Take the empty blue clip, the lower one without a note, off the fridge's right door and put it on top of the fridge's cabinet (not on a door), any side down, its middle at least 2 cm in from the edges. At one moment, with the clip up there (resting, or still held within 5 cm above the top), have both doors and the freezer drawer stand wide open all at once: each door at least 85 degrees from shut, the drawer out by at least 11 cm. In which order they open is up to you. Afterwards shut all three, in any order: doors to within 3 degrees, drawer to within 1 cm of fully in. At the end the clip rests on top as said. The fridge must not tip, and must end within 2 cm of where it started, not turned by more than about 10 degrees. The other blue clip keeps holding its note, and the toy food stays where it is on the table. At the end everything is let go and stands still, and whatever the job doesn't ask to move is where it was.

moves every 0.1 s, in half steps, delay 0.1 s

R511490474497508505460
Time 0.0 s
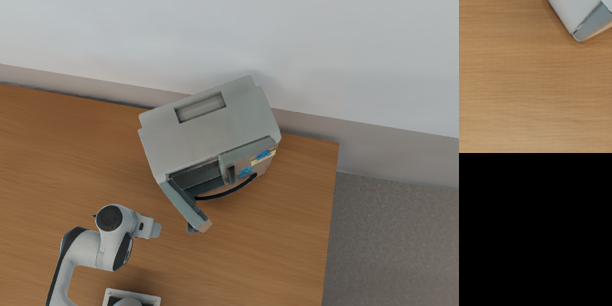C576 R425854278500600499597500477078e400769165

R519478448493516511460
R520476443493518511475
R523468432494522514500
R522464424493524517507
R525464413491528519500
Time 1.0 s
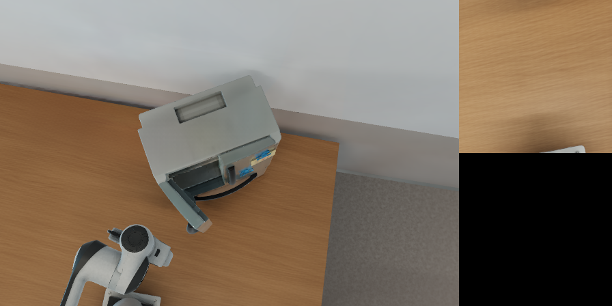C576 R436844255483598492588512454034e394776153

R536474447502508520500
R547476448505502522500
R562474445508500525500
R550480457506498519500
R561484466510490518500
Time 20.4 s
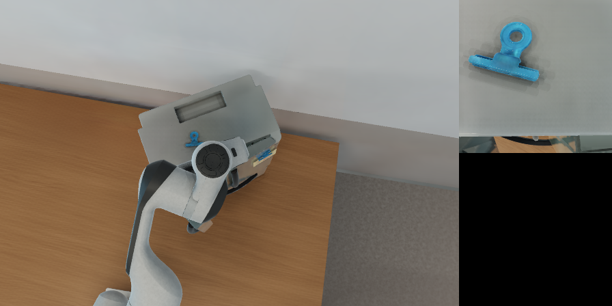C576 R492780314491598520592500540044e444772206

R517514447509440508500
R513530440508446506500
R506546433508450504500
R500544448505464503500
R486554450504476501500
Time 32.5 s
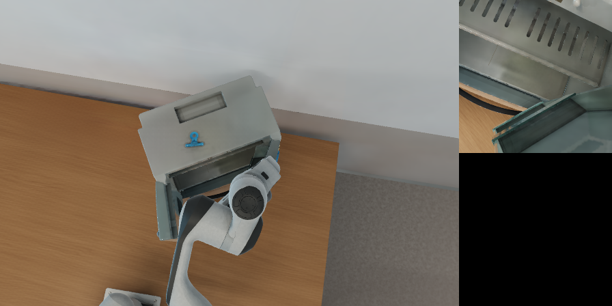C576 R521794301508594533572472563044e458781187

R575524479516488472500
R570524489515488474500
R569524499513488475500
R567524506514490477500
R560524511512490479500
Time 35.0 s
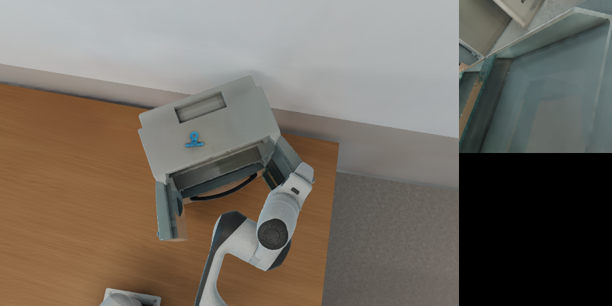C576 R547798302527582550552444564044e466790183

R496502499
hold
hold
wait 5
R485508492498492494500
R472514490495482491500
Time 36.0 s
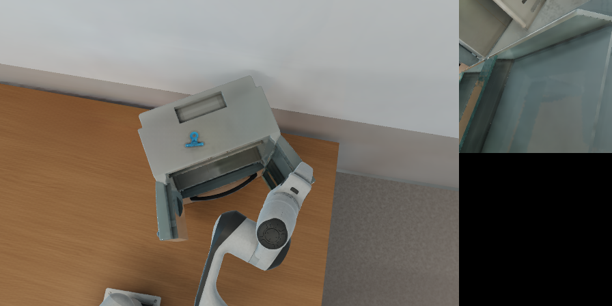C576 R546799302527582550551444565044e466790181

R453524483493468485500
R442530481492460482500
R435542480492454482500
R433554481493452483500
R435570487492452488500
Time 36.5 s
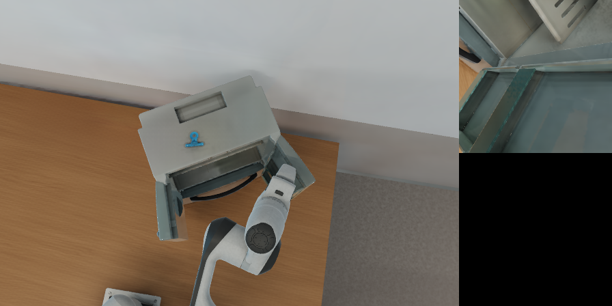C576 R538804299525583550529444578044e465791175

R439580492491452490500
R453566496494462494500
R460568500493464498500
R463572501492466500500
R467578502490466503500
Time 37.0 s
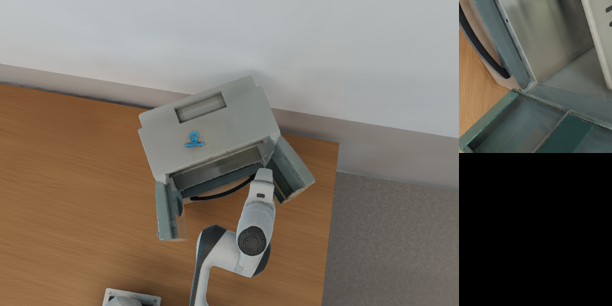C576 R529817298516585550507449586044e466796169

R469590501489468504500
R471596503489470505500
R472600505487470506500
R481572506492478507500
R482572510492480507500
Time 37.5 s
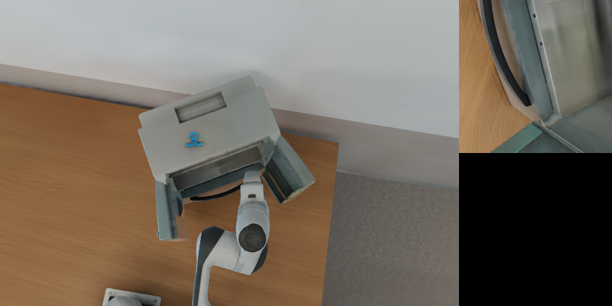C576 R523834298506588546492454589044e469801167

R482576510492480507500
R480590510490478509500
R486570509492484507500
R486574509492484509500
R486578509490484509500
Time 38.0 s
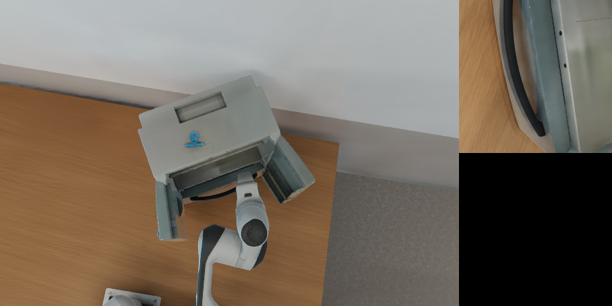C576 R519848300498590543484458589044e473806168

R482590510489482512500
R488570508492486509500
R487572510492486509500
R484578509492484509500
R480590510491482511500
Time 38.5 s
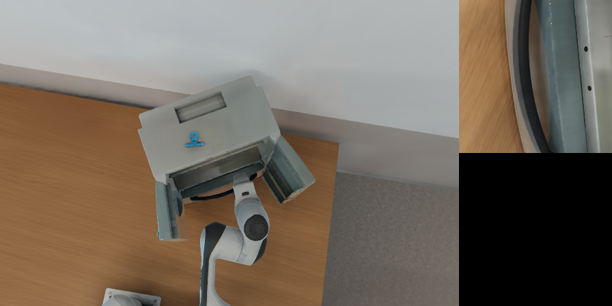C576 R516861301491592539478460589044e476810170

R484570509492486509500
R480570510493486511500
R478566511493486511500
R478566509493486511500
R480562508492488509500
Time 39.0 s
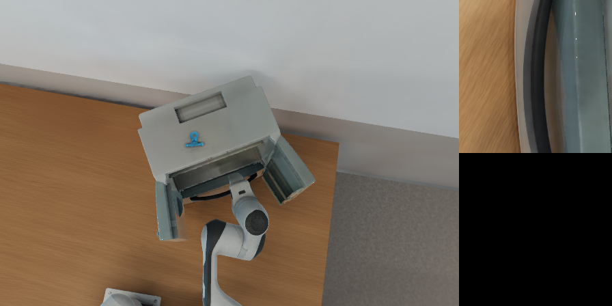C576 R511874303483592535473461588044e479815172

R483550507494490508500
R487542506494492506500
R491536505494492506500
R492532502493494504500
R492530502493494504500
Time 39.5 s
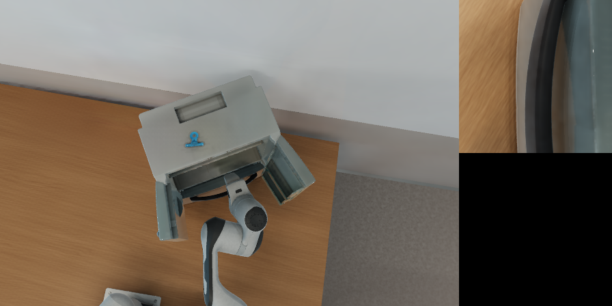C576 R508879304479592534471461587044e480818174

R494528502493494504500
R494528502495494504500
R494528502495494504500
R496524501495494504500
R498520501495496504500
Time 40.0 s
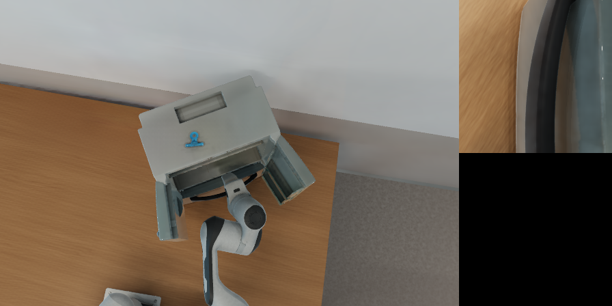C576 R506882305476591533469461587044e481820175

R502516499495496504500
R504512499494498502500
R504512499494498502500
R504512499494498502500
R506510500
